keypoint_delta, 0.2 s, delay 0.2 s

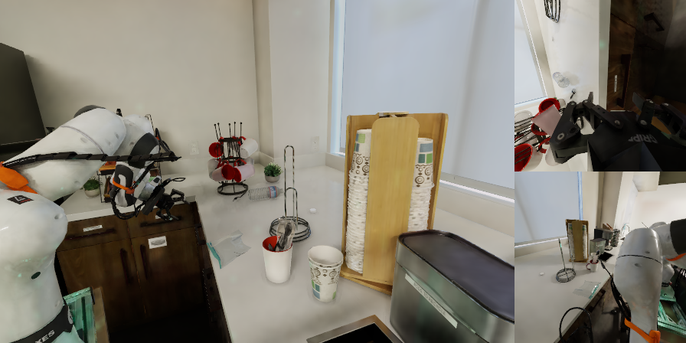R -377 489 1113, 72 64 24, -61 76 -20, 89. Camera 511, -1 26 96, 100 5 0

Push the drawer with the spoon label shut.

done
